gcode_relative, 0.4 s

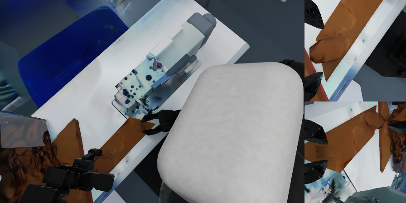R 237 38 20, 44 65 -61, 83 -56 0, 35. L 244 286 80, -12 -8 -99, -56 83 0, 92. Camera 161 56 872, 15 -15 -98, -71 -70 0

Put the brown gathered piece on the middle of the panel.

T1 G91 G1 X-2.2 Y-9.5 Z9.8 A1.5 B-1.1 C0.9 S40.8
T2 G91 G1 X0.0 Y0.0 Z0.0 A0.0 B0.0 C0.0 S92.4
